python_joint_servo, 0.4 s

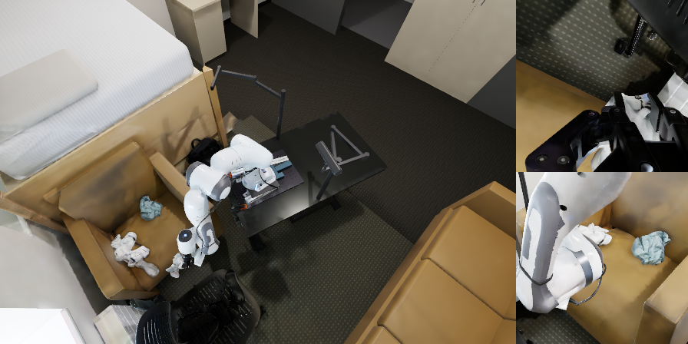R joints 26 54 1 -113 13 183 53, 559 266 150, 22 12 -97, 63 74 24, 28. Camera 300 683 1691, -22 -45 -86, -90 44 0
arm.servo_j([0.450, 0.947, 0.023, -1.980, 0.219, 3.196, 0.933])
arm.gripper.move(0.028)

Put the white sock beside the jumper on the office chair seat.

arm.servo_j([0.617, 1.111, -0.004, -1.685, 0.195, 3.120, 0.942])
arm.gripper.move(0.000)
